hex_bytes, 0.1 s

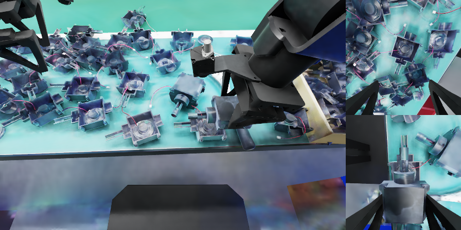R 104 230 146, -22 98 -3, -4 2 100, 59. L -246 190 246, 1 100 -1, 34 -1 -94, 75. Base. Camera 316, 0 86 51, 100 0 0

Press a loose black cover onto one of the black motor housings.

80B8088108027DC7D88497FB7F57FE8008008003DD800800800
